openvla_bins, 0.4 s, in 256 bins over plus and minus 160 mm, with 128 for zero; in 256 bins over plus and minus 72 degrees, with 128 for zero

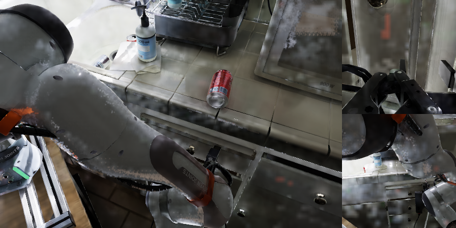R 137 129 804, 40 -49 78, 10 -82 -57, 53. Camera 585, 0 -66 -75

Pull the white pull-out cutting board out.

128 128 128 128 129 128 152
